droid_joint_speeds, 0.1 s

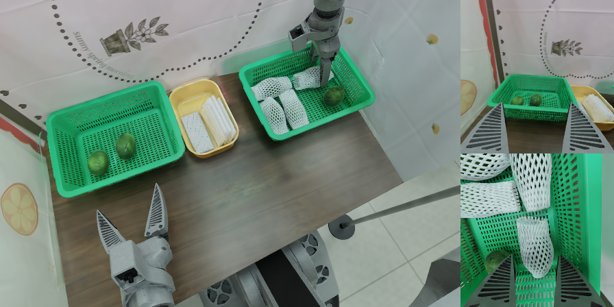R joints 54 -39 -141 -73 38 -33 58, 521 -403 62, -11 -16 -98, 97 -24 -7, 82. L joints 128 -3 -8 -164 -6 18 -7, 338 249 216, 93 -2 -37, -1 -100 3, 119. Camera 134 108 827, 32 -16 -93, -44 -90 0

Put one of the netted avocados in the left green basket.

[-0.14, 0.01, 0.03, 0.06, 0.02, 0.03, -0.10, 0.30, 0.00, 0.00, 0.00, 0.00, 0.00, 0.00, 0.00, 0.01]
